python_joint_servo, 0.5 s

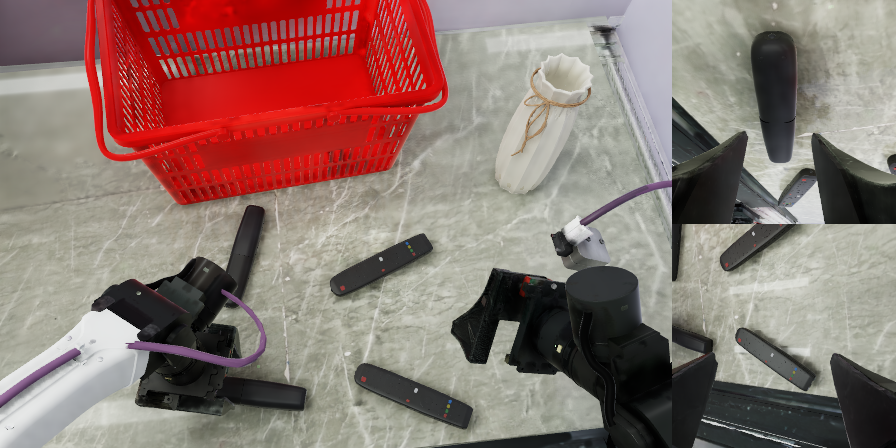R joints 22 50 43 -37 -3 31, 224 -184 171, 65 33 -69, 3 -91 -41, 92. L joints -32 86 50 -55 0 -114, 191 144 54, 0 -1 -100, 99 -15 0, 56. Camera 14 0 870, 44 0 -90, -1 -100 0
right.servo_j([0.391, 0.871, 0.748, -0.641, -0.055, 0.543])
right.gripper.move(0.092)
left.servo_j([-0.555, 1.500, 0.876, -0.952, 0.008, -1.981])
left.gripper.move(0.056)

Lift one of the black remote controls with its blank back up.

left.servo_j([-0.557, 1.537, 0.829, -0.878, 0.010, -1.983])
